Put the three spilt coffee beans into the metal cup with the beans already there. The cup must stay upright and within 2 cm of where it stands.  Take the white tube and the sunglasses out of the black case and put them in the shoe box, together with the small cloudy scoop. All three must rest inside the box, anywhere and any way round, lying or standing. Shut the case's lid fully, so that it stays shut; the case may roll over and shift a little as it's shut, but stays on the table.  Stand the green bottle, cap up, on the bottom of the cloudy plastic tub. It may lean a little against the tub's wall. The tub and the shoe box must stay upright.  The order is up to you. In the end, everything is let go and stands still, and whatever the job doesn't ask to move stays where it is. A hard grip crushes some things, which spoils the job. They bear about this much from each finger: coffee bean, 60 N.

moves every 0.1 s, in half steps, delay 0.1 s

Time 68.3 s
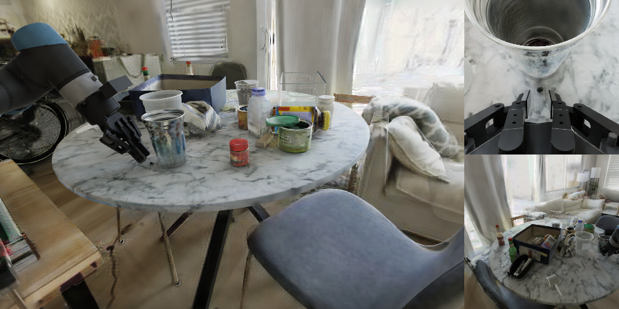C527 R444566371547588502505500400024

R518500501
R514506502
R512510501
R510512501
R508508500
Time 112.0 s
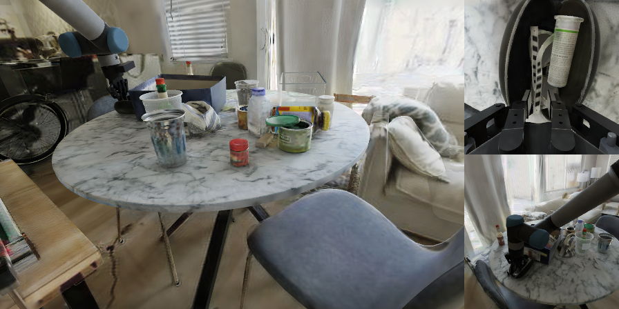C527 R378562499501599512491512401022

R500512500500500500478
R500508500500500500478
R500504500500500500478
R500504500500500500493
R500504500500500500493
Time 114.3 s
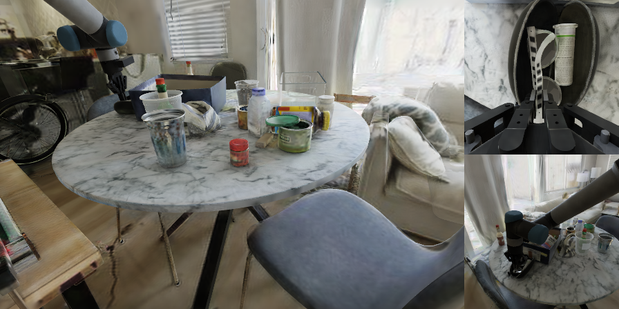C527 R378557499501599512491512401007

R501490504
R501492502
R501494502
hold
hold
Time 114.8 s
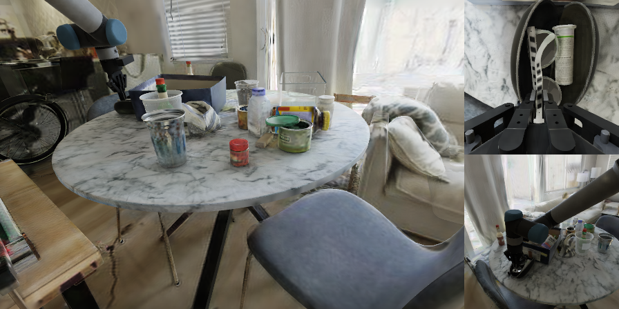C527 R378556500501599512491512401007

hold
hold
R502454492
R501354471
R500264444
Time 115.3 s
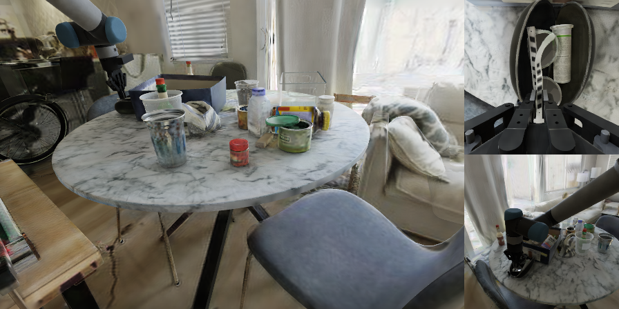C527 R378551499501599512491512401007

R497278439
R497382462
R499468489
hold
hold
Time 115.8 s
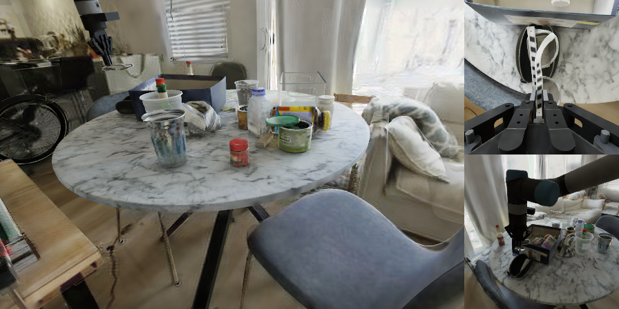C527 R378519490501599512491512401007

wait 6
R559510513496502499493
R690532532492506500493
R810554532487510501493
R734544514489508501493
R660532496493506502493
R559512495
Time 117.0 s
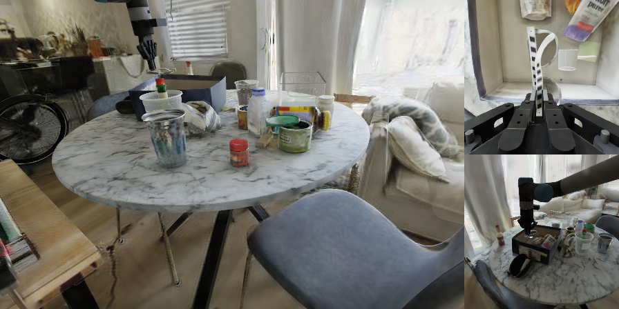C527 R419527495501600506486506401007

R546510497
R498500500
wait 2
R501542502
R502636507
R500718502
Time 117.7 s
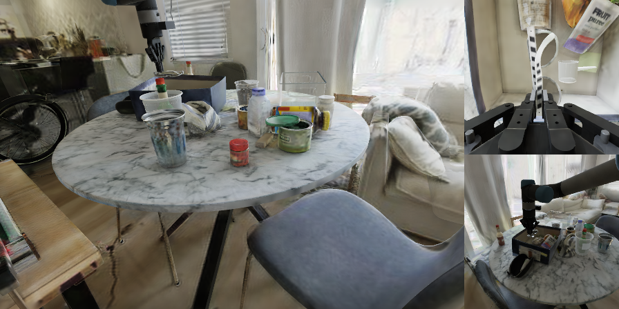C527 R426533495501600506485506401007

R495702495
R494610490
R497532495
R499504498
hold
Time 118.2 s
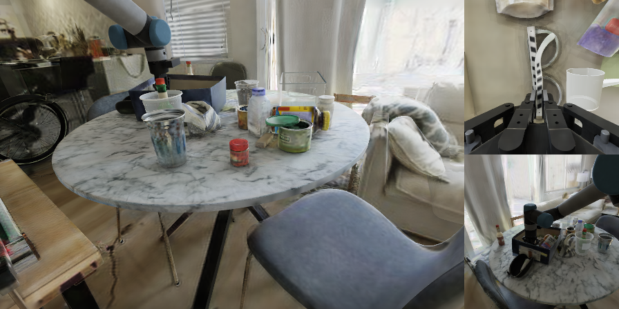C527 R426561494501600506485506401007

hold
R499502498498500500515
R499500498498500500515
R500500500500500500515
R500500502500500500506
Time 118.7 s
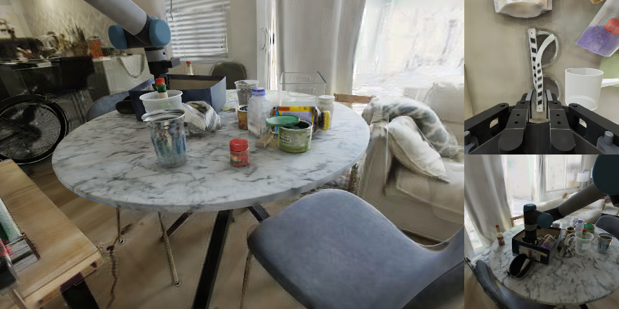C527 R426561494501600505485505401022

hold
hold
hold
hold
R497482503
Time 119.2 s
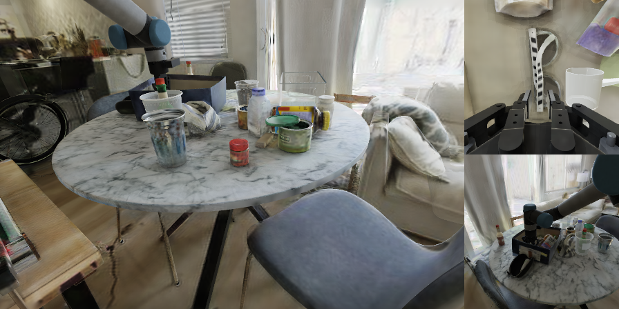C527 R426561494501600505485505401021

R488438507498498500500
R474380512494496499500
R462334513492494498500
R453316505492494498500
R453332496494494499500
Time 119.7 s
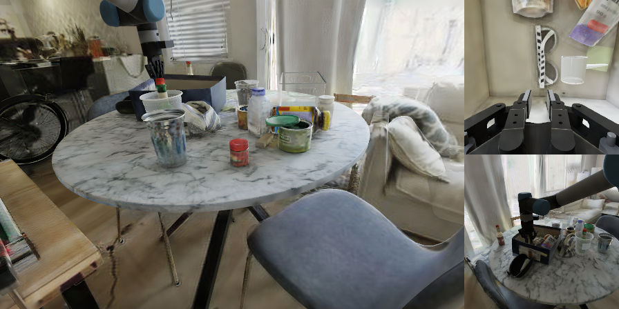C527 R421541496501600500488501401021

R465380491
R484440496
R496480499
R500492502
R498494500
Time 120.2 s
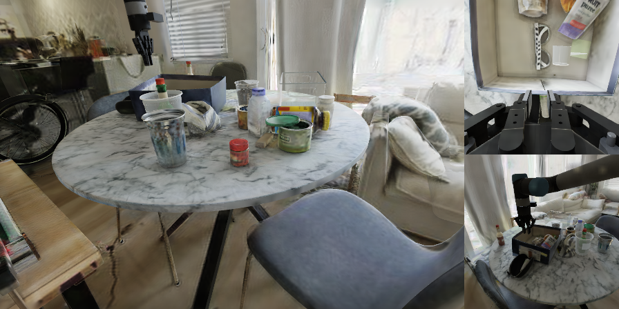C527 R416522495501600498490498401021

R500494500
R500494500
hold
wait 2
R450552508490494499500
R354648514472482495500
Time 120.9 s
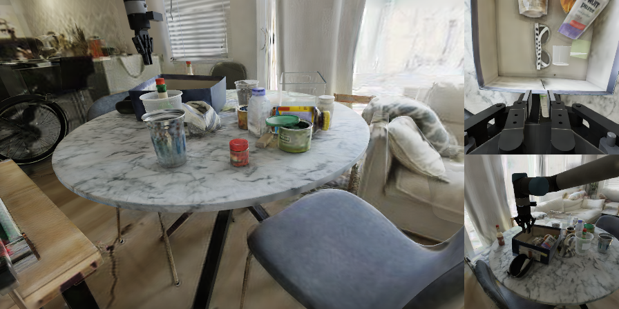C527 R415522495502600498490498400021

R316688511465478493500
R378626500476484496500
R464542497492496500500
R500506498
R499506498
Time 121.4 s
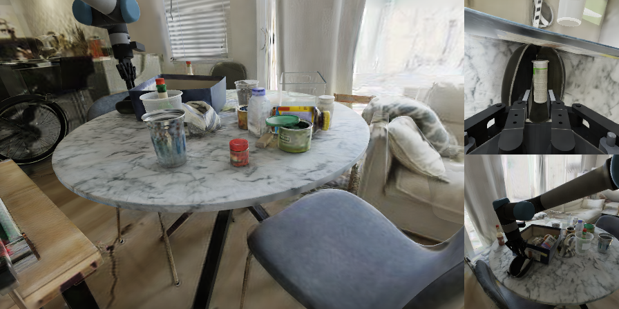C527 R391546497505598483500483401021

R499506498
R499506498
R500506500
R500504500
hold
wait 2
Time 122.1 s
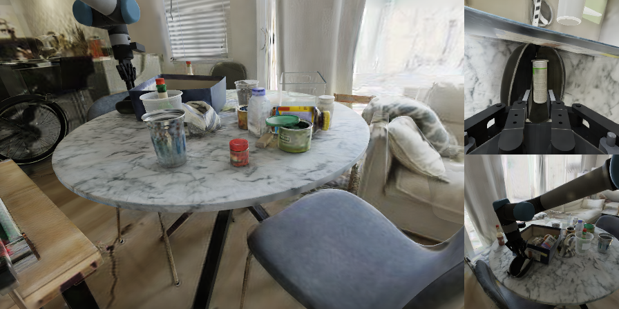C527 R391546496505598483500483402021

R503522497502498500500
R509560490502494499500
R510574486504492499500
R507548489
R503516495
hold
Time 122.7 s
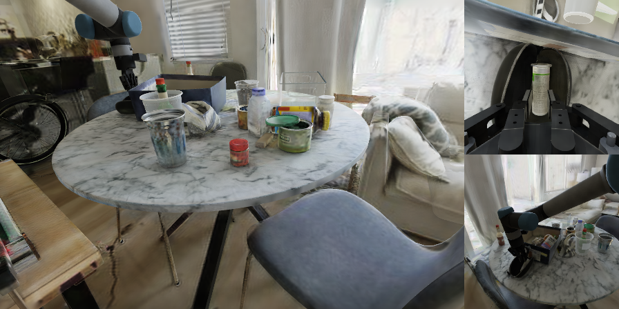C527 R392556495506599485504485401021

hold
hold
R500502498498500500514
R500502500498500500514
R500514498500500500514
R500524498
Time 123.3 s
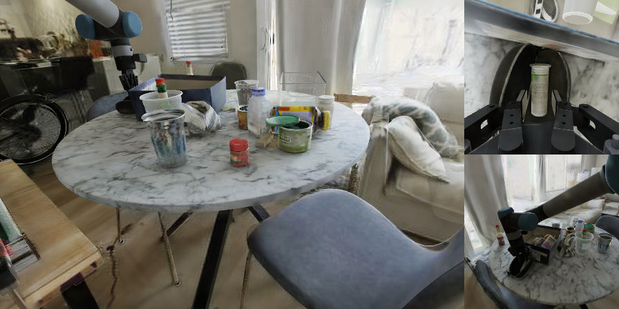C527 R392557494506599484504484401035

R501530496
R501528496
R503526495
R501524494
R501522496
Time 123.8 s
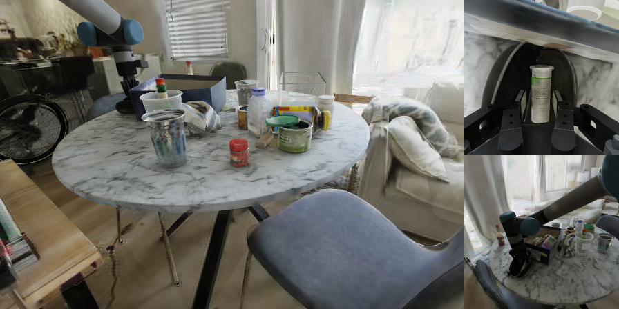C527 R393562494506599485504485401036

R501520496
R501518496
R501512496
R500506498498500500464
R500502500498500500464
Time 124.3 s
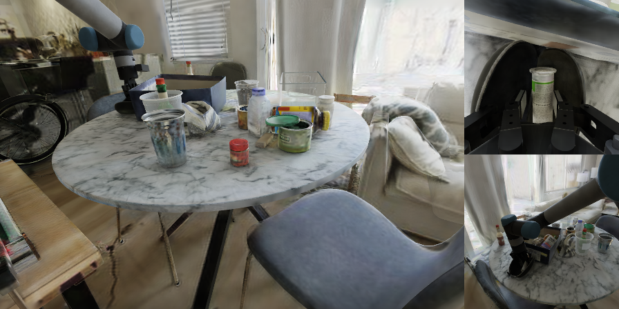C527 R393566493506599485504485401035

R500502500498500500465
R500502500500500500474
R500500500500500500474
R500500500500500500474
hold
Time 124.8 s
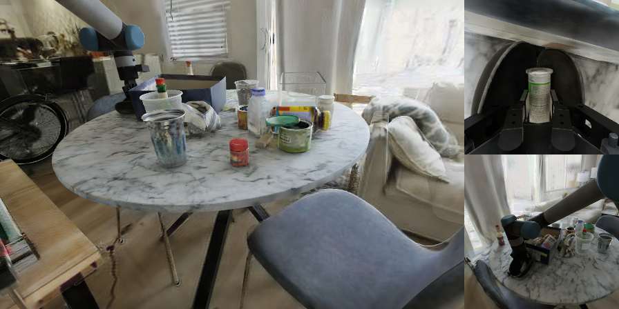C527 R393566493506599485504484401026

hold
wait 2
R500488502
R497476503
R497466505
R498462508
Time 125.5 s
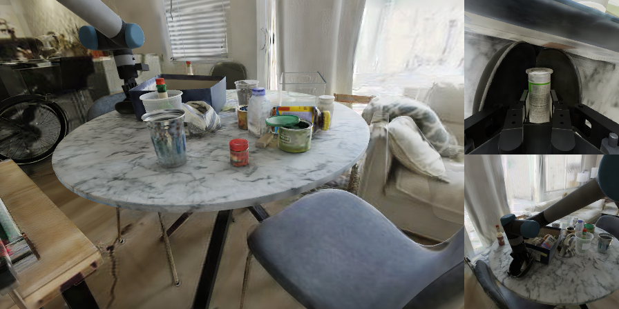C527 R393564493506599484504484401026

R500470506
R499480504
R499490504
R499490504
R500492502
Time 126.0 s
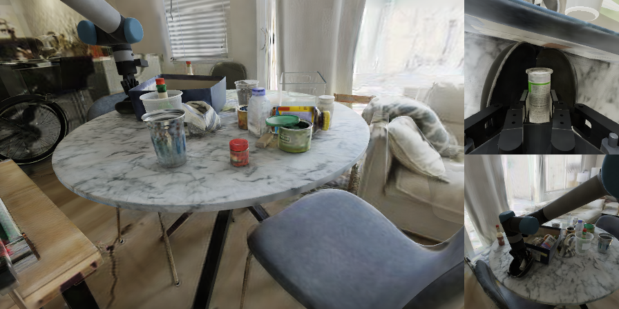C527 R392561494506599484504484401026

R500494500
R500496502
R500496502
hold
hold
hold
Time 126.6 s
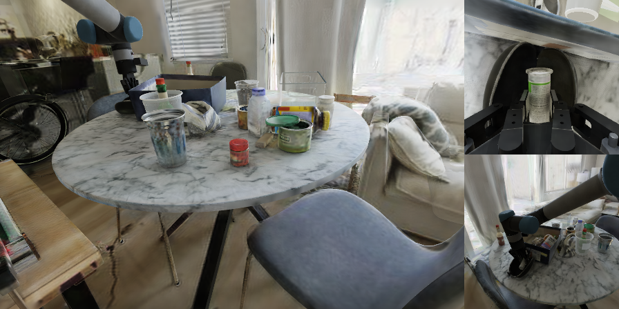C527 R392560494506599484504484401026

hold
R500464508
R495384526
R490310532
R487318526
R491400510
R497472503
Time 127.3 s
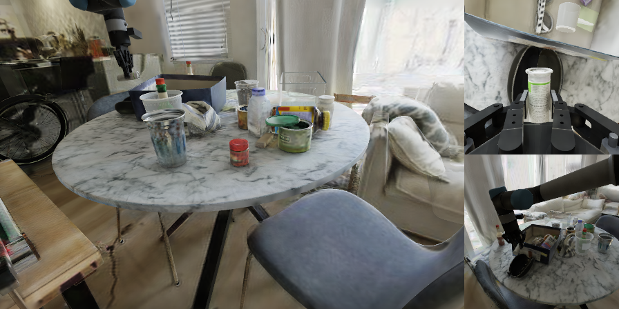C527 R391530499506599484504484401026

hold
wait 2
R549492496510504502490
R652474479531512506490
R741454452550516505490
R725452442548514500490
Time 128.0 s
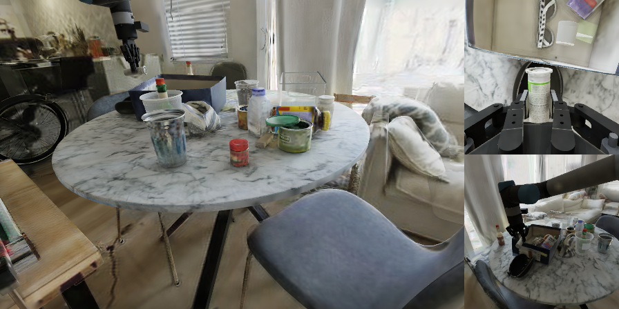C527 R406528497504600496500496400026

R621472463525506498490
R533494486
hold
R500504498
hold
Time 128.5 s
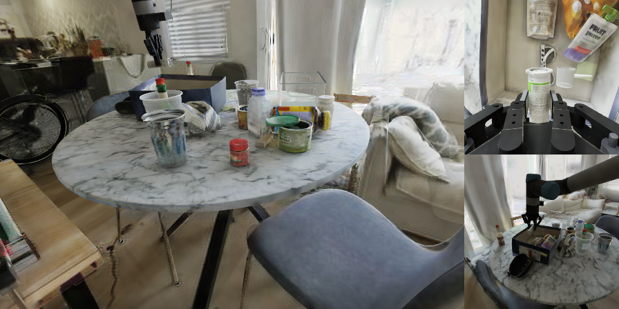C527 R428522491504599512495512401026

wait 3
R501512504
R505540520504504499490
R512576540513506499490
R515608555520508501490
R513628561522508502490
R508636558524508502490
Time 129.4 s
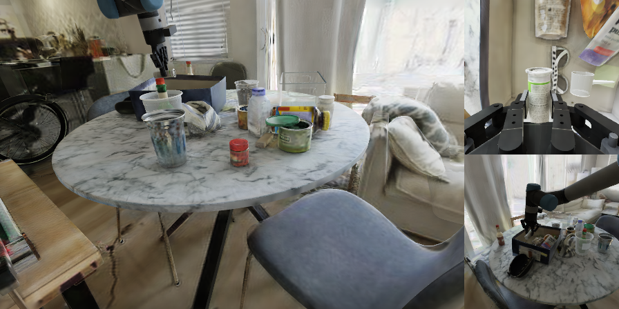C527 R430536498505598520492520402026

R504634549524508502490
R497620536522506502490
R495594526516504502490
R495560513510502501490
R497530505
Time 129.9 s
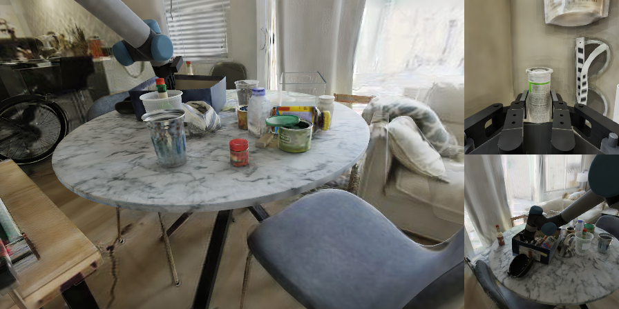C527 R431562508505593536487536408026

R498512500
R498504500
hold
hold
R500502500500500500514
R500500500500500500510
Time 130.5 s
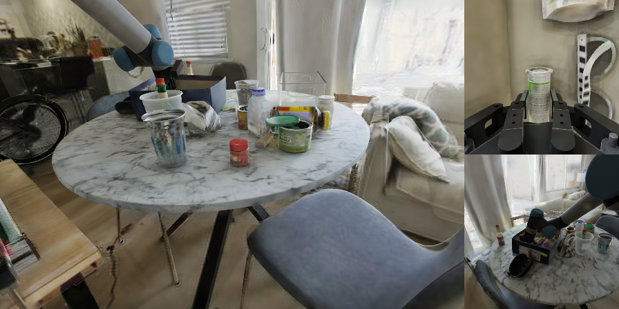C527 R430564508505593537487537408026

R500500500500500500510
R498500500500500500505
hold
hold
hold
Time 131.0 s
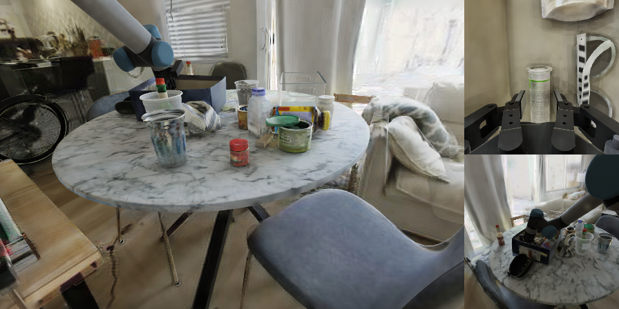C527 R430564508505593537487537408036

hold
R495476503
R482418508498500501500
R460346510496502501500
R443298504494502500500
R437300494
R453352488
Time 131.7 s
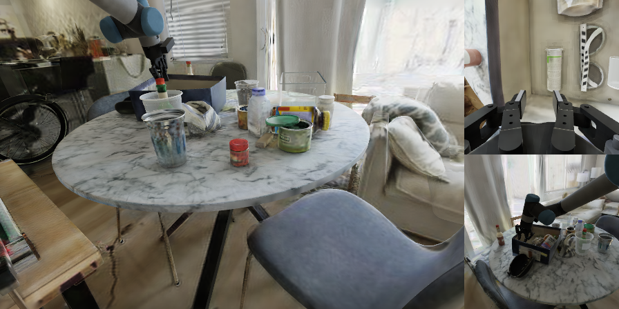C527 R423539508505594534486534407036

R477426494
R496474499
R501492502
R501492502
R501494502
R501494502
R502496500
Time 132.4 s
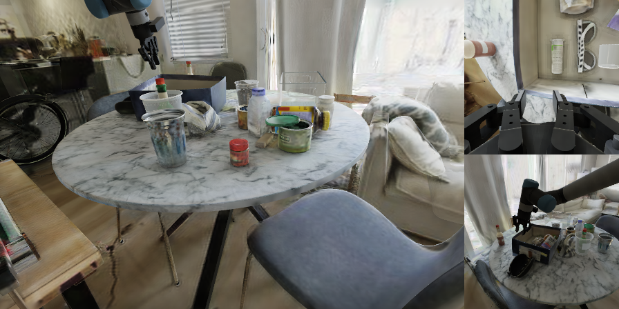C527 R418525507505594534486534407036

R500496500
hold
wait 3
R440530499493500502500
R331584490483500504500
R287604478479502503500
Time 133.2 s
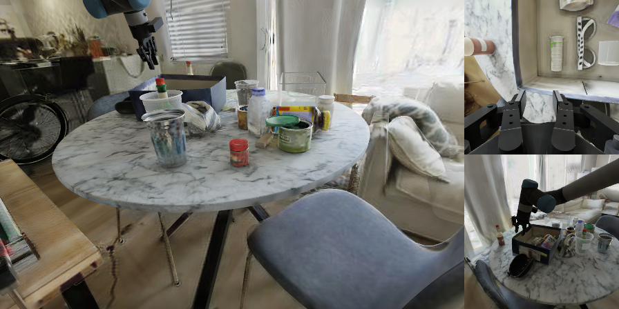C527 R407530507504595530486530406036

R360570481485500500500
R457526491
R500506498
R500508498
R500508498
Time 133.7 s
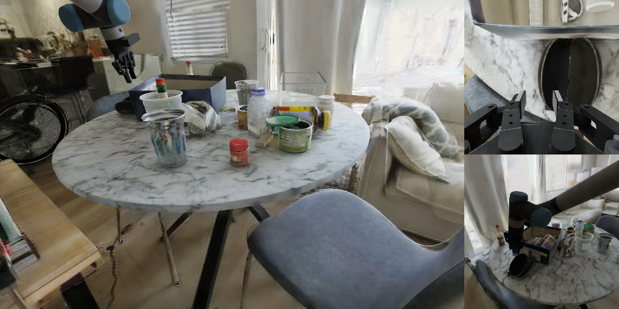C527 R390538505504597524486525404036

R500506500
R500504500
hold
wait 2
R503546511
R507630531
